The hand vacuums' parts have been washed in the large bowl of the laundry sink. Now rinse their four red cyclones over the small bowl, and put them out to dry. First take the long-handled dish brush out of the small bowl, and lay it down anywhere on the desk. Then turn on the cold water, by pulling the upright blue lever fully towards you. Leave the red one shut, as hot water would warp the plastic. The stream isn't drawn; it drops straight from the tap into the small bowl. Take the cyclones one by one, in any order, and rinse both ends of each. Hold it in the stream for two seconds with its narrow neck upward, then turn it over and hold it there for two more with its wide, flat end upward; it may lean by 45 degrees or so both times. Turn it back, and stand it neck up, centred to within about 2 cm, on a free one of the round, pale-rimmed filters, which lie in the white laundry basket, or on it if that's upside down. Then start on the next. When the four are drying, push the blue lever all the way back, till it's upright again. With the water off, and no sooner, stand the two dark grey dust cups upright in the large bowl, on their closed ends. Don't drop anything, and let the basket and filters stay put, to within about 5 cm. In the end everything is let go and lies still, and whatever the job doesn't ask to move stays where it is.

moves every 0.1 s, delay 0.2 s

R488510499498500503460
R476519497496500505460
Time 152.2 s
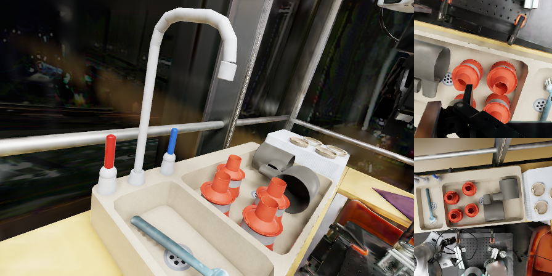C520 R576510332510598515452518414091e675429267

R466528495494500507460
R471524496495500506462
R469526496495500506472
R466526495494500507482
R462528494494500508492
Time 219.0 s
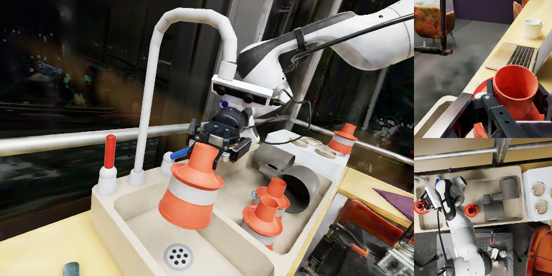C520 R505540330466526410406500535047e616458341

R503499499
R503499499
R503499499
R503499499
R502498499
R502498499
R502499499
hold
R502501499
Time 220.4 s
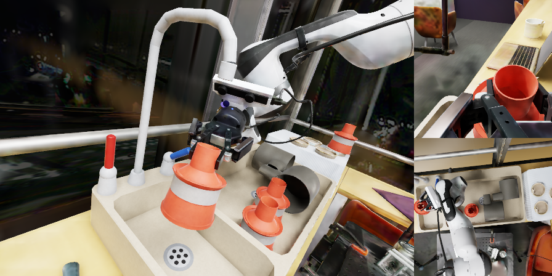C520 R505540330467527410406500535047e616458341

hold
hold
hold
hold
hold
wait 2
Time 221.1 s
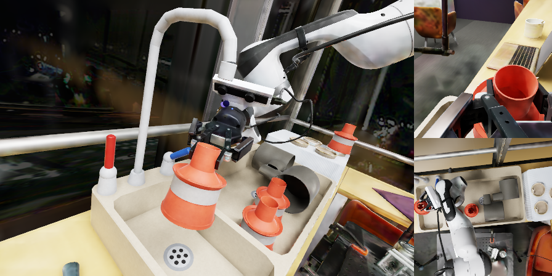C520 R505540330467527410406500535047e616458341

hold
hold
hold
hold
hold
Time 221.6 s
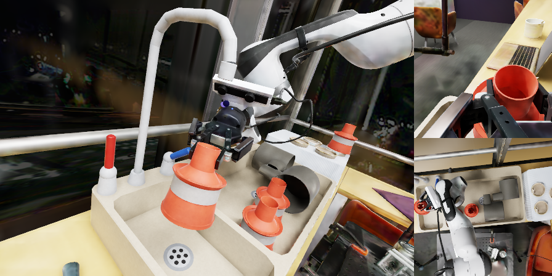C520 R505540330467527410406500535047e616458341

hold
hold
hold
hold
hold
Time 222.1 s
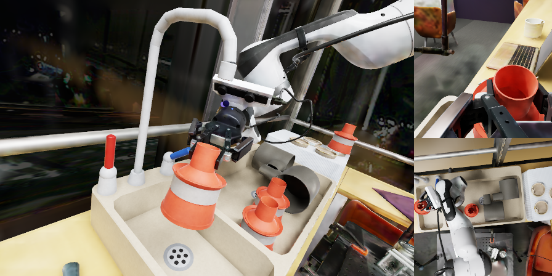C520 R505540330466527410406500535047e616458341

hold
hold
hold
hold
R503500500505496520490
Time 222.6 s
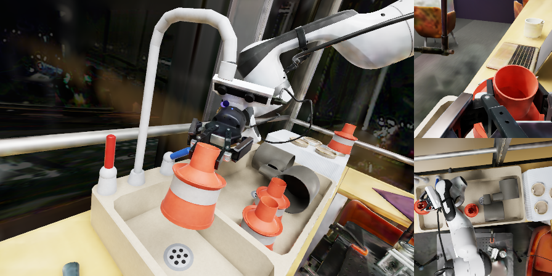C520 R505540330466527410406500535047e616458341

R505500500511492541490
R508500499515489557490
R510501499517488565490
R510501500518488568490
R509501500518488570490
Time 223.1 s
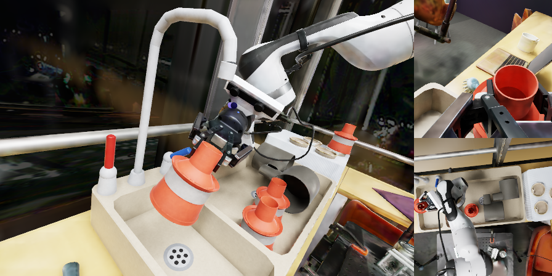C520 R507540330464524410413456523047e618458343

R506501501519489571490
R504501502519489572490
R502501504519491572490
R501501505520492572490
R501502507520493573490
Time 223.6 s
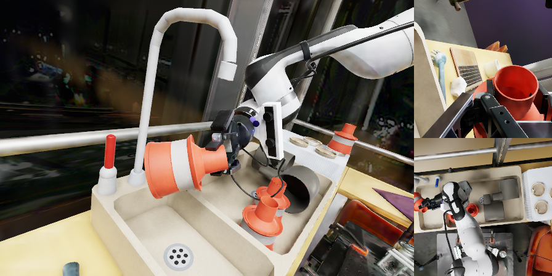C520 R510539331460515409476403495047e623460347

R501502509521494573490
R500502510522495573490
R499502512522496574490
R497501514521496574490
R496500515521496574490
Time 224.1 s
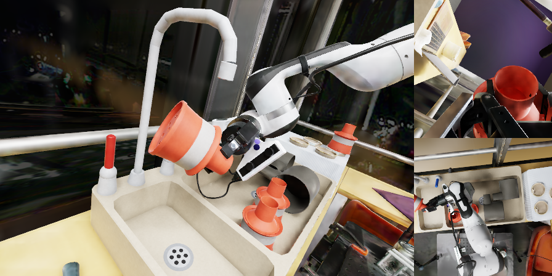C520 R511540332458505409558424469047e627466353

R496499513514497554490
R497498510507498535490
R499498508503498520490
R500497506501498513490
R501497505501497509490
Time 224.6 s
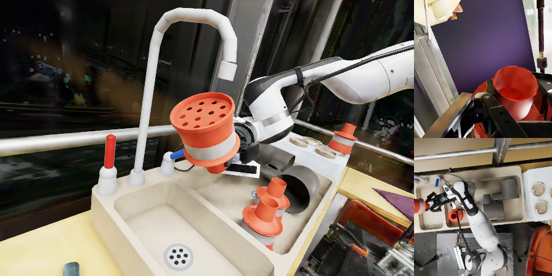C520 R510541335458498409588473460047e629473358

R501496504500497508490
R501498504500498506490
R500500504499499504490
R500501502
hold
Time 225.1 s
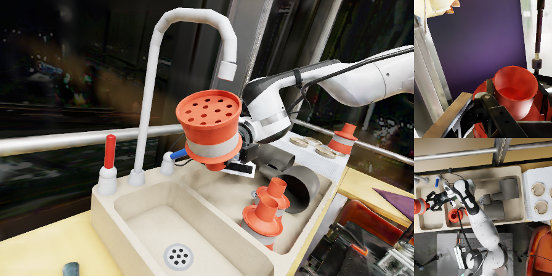C520 R510540336461497408590480462047e629475359

hold
hold
hold
hold
hold
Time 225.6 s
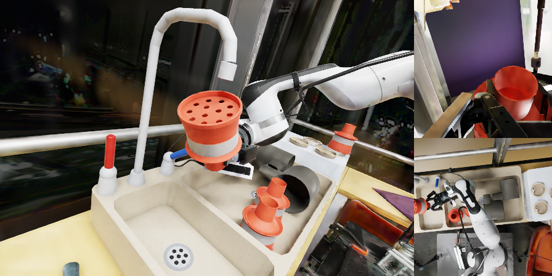C520 R510540336461495408591481463047e629478360

hold
hold
hold
hold
hold
hold
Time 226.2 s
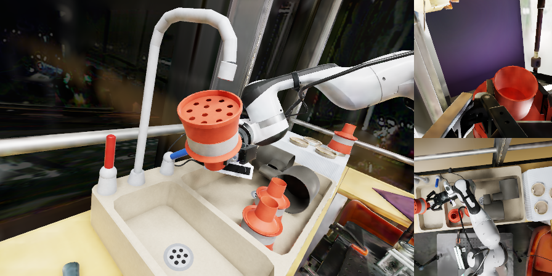C520 R510540336461495408591482463047e629478360

hold
hold
hold
hold
R501502499
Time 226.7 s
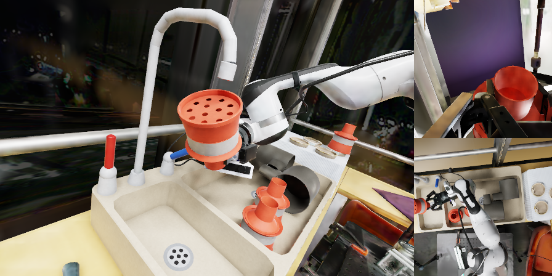C520 R510540336461495408591482463047e629477360

R501502499
R501502499
hold
hold
hold
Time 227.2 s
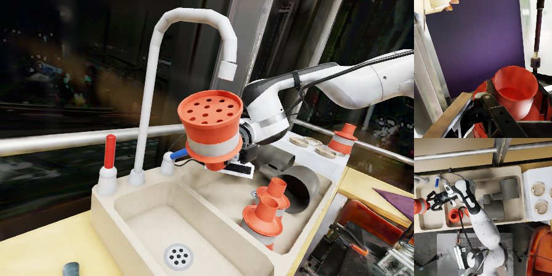C520 R511540336461495408591481463047e629477360

hold
hold
hold
hold
hold
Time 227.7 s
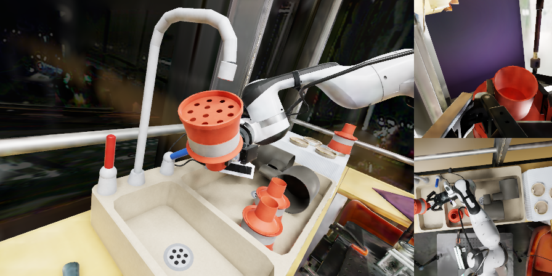C520 R511540336461496408591481463047e629477360

hold
R514501523510499493490
R529501546520497486490
R542500566528495480490
R549494578532494477490
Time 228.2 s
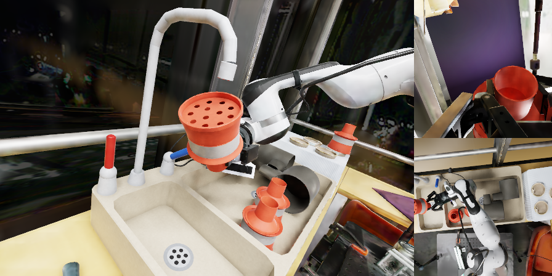C520 R512541338462500408590479463047e629475359

R552491579532493475490
R552494577532493475490
R551497573530494476490
R550500571528495476490
R550500570526496477490
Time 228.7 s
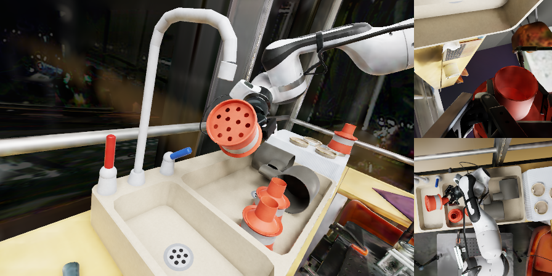C520 R533540369476551417584469456047e632461352

R552500570524497478490
R553498570523499480490
R555497570522501480490
R556496569521502481490
R557495568520503482490
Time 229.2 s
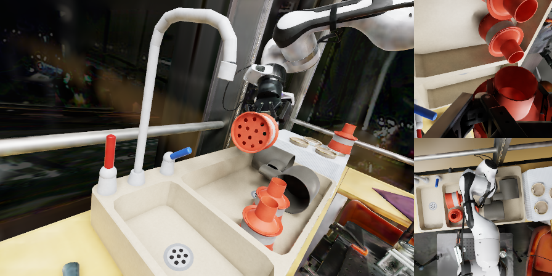C520 R554538395497580441576463446047e631456348

R558495566519503483490
R558495565518504483490
R559495564517504484490
R558495564517505484490
R557496564518505485490
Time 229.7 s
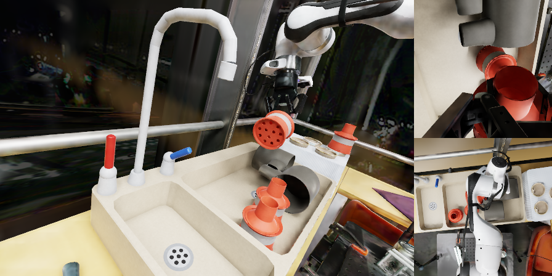C520 R575533418512592463566464434047e632453347

R555497565518505485490
R554498565519504485490
R553499565519503484490
R552500565520503483490
R552501565520502483490
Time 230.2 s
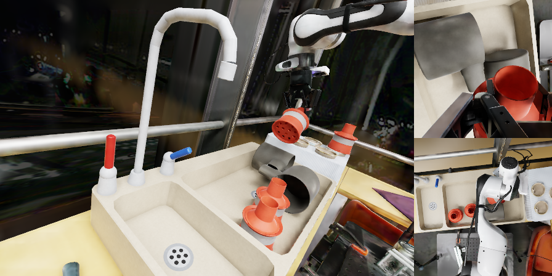C520 R599527441529594484555470422047e634453347

R551503566520501482490
R551505566520501482490
R550508567520500481490
R549510568521499480490
R548510568521498478490
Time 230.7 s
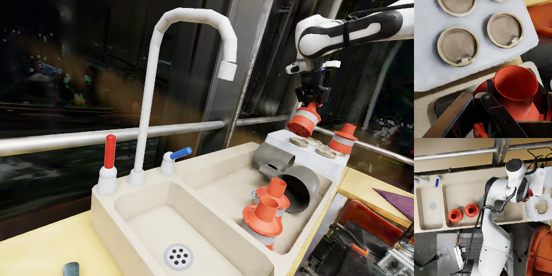C520 R621521463549587508547481414047e634454348

R547510568521498477490
R546511566521498477490
R545512566521497478490
R543519560517497481490
R542525555514497483490
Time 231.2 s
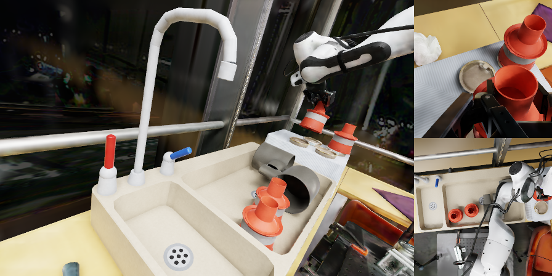C520 R645517487572562531544495410047e634460353

R535535543509497489490
R529543534505498493490
R517545524502498496490
R507543518501498497490
R500540514501498498490
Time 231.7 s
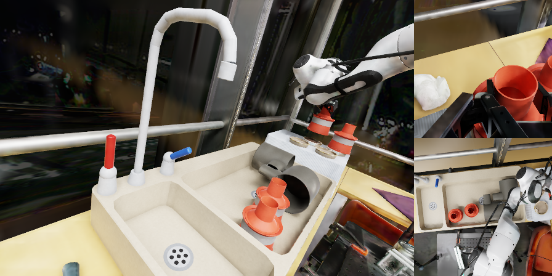C520 R659521498578549538544500410047e635468358

R496538512500498498490
R496532511500498498490
R497527511500497498490
R497523511500497498490
R498521510500498498490
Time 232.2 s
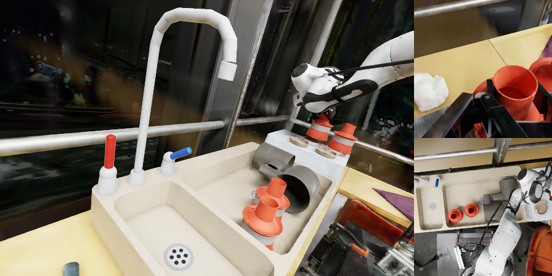C520 R661528499579549538544500410047e635472360

R498521510500498498490
R498521509500498498490
R499521508
R500518506
R500512504
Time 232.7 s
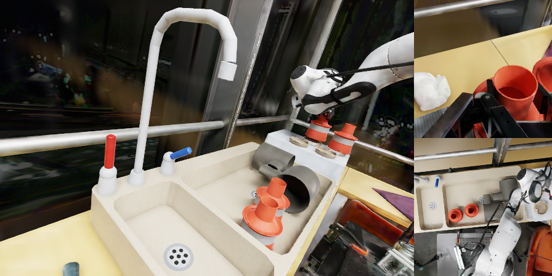C520 R660531501579547540545500411047e635474360

R500504502
R498501500
R498500499
R499500498
R499500498
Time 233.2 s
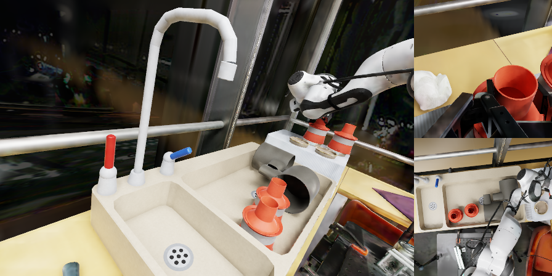C520 R660533503579547541546500411047e635477362

R500500498
R500500498
R500500498
R500500498
R500500498
R500500498
R500500498499500500519
R500500498499500500519
R500500498499500500519
R500500498499500500512
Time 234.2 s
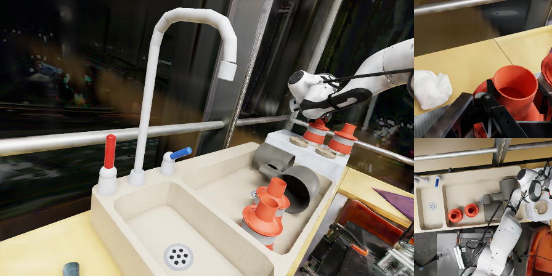C520 R660533503578547541546500411054e635477362

R501500498
R501500498
R501500498
R501500498
R500500498
R500500498
R500501498
R500501498
R500502498
R500502498
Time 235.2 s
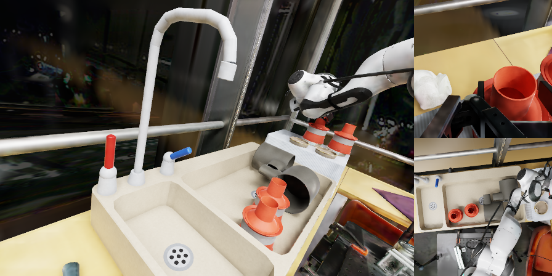C520 R660533503579547540546500411066e635477362

R500501498
hold
hold
hold
hold
hold
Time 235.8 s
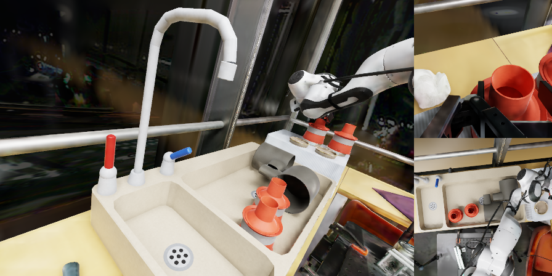C520 R660533502579547540546499411066e635476362

hold
R487482494
R475463487501501501500
R457460472504509510500
R445466458506516518500
R438484448509523527500
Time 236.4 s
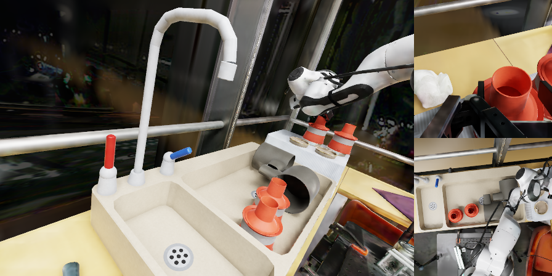C520 R657529501578548540545501411066e634474360

R437499445511529532500
R441511444512533535500
R444516443512535535500
R450517440511538532500
R453517435509541530500
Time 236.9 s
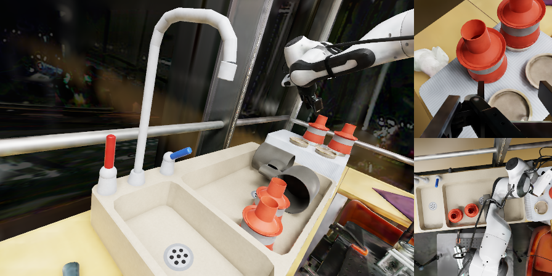C520 R631524481565572524512521403066e630464354

R459518430506544527525
R463518426503546524525
R470519422499548520522
R474520420496549518512
R480520419493549515500
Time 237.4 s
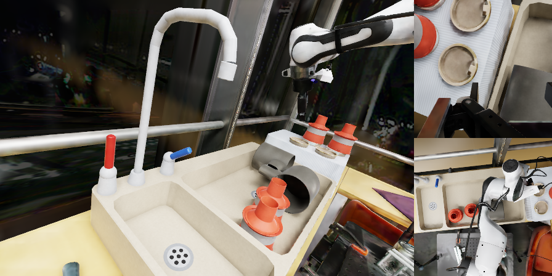C520 R610532457539592503455522414084e631454346

R484520419491550514500
R487520419488550512500
R488520419487550511500
R486521422486549510500
R484521425486549509500
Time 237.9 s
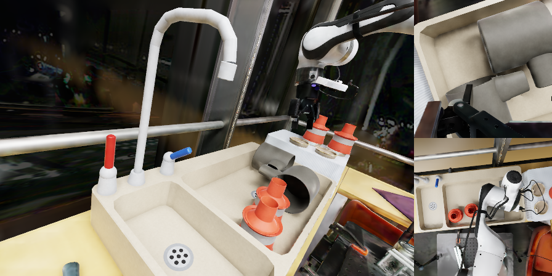C520 R597540423508595471408496460091e637443336

R481521427485548508500
R480521429484547507500
R477520432482545506500
R475520435481544506500
R472519440480542505500
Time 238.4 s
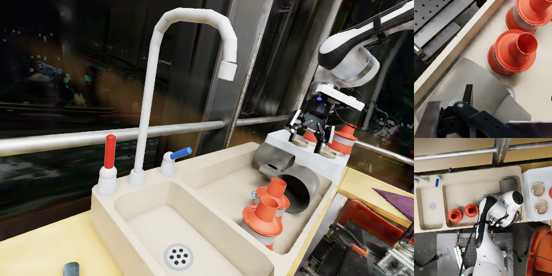C520 R587548396477586455403481513091e642435327

R470519443479541504500
R468518446477540504500
R466518448476539504500
R465518450475538504500
R464518451475537504500
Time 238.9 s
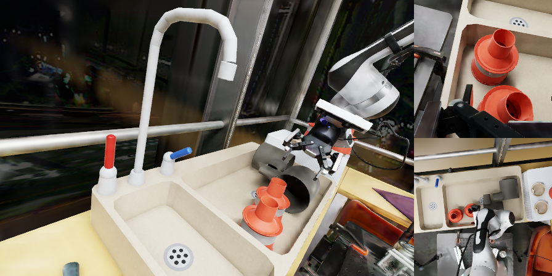C520 R573555370445567450424484563091e644431320

R476513470483527501500
R489507488491516499500
R497500505497508498500
R498495514499505498500
R498495515500504498500
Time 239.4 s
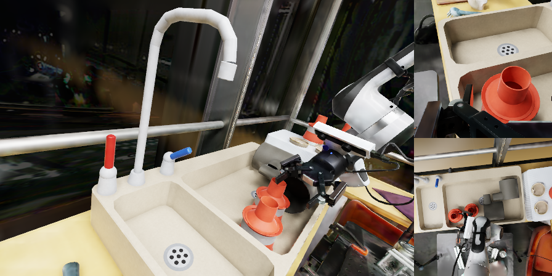C520 R562562352426551457450499586091e642430318

R499496514500504498500
R499497512500503499500
R499498509
R499499507
R499501505
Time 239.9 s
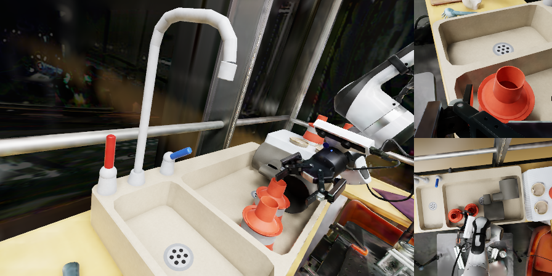C520 R562560354425552460453500588091e643430316

R500502503
R500502501
R500503500
R499503499
R499503499
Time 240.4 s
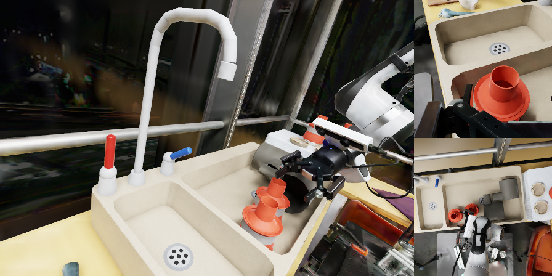C520 R562560356424552461454500589091e643430316

R499502499
hold
hold
hold
hold
hold
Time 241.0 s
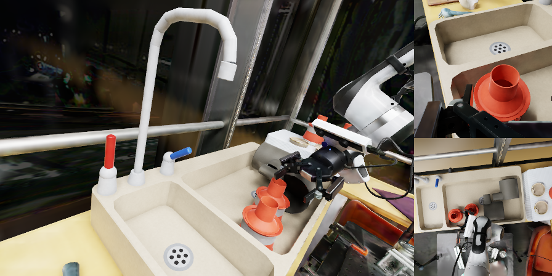C520 R562560356424552461454500589091e643430317

hold
R491509494500499500487
R484518490500499500487
R483519490500499500489
R482523492
R483523495
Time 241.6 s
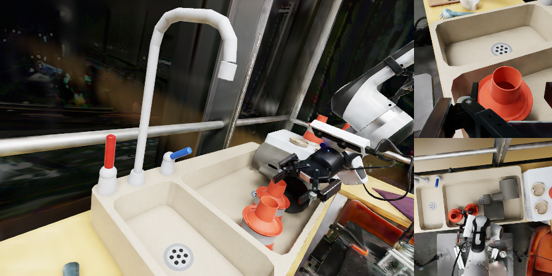C520 R559562353425552459453501588078e641431319

R484522497
R487517498
R489515498
R491513499503501500500
R492512499503502500500
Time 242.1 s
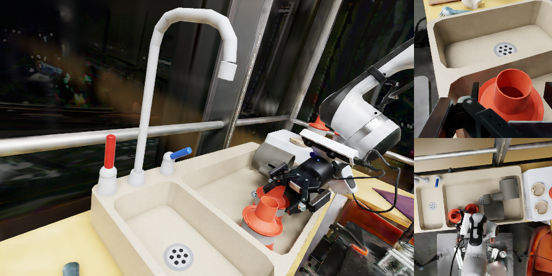C520 R555568351425551458452502588077e637434323

R492512499503501499500
R492512499
R493510500
R494510500
R495509500
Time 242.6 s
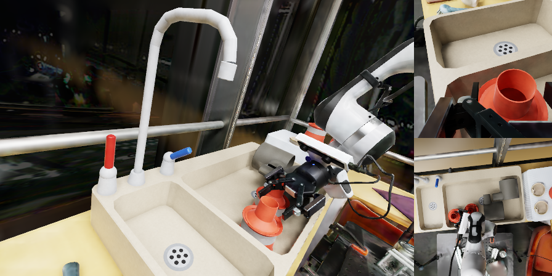C520 R552571350425551458452502588077e635435325

R496508500
R497507501
R497505501
R498504501
R498504501502501500460
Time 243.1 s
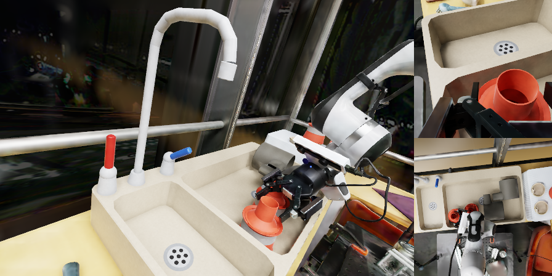C520 R551573350425551458452502588077e634436326

R498504501502501500460
R499504501502501500460
R500503500501501499460
R500501500501501500460
R501500499500500500460
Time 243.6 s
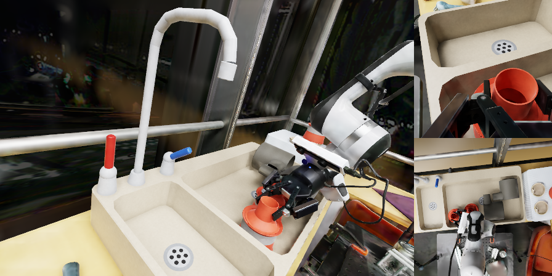C520 R551573350425552460453500588050e634437327

R501500499500500500460
R501500499500500500460
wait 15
R502482500
R502463500
R502444501
R501428501
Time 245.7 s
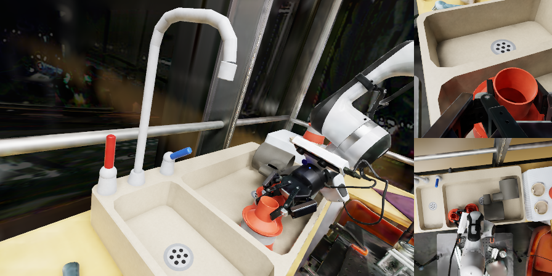C520 R551573350424552460454500589047e635436325

R498418499
R497415496497499500490
R488418490496496501490
R479423484494493502490
R465435478493490503490
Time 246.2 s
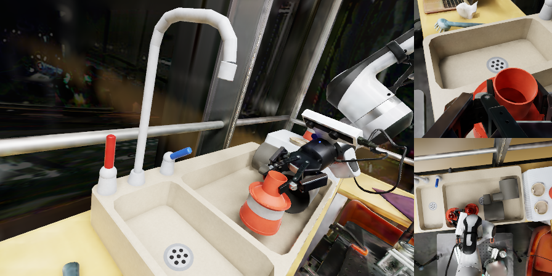C520 R549550351424552460453498588047e641429312

R452445476491488504490
R443462476490486505490
R438476477490485506490
R438495480489486507490
R438509484488487507490
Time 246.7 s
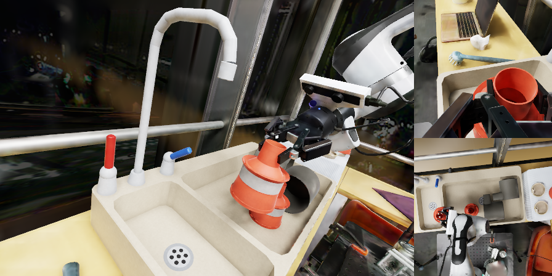C520 R536534342426545449442498582047e642427305

R440519488488488508490
R441524491489489509490
R443526492490490510490
R443526492490490510490
R456515497492493508490
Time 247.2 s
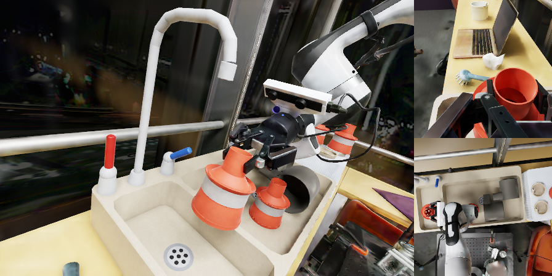C520 R518540332433535435431500572047e630435319

R469505503494495506490
R481495507495497504490
R489488509496498503490
R492485508497498502490
R494486507497499502490
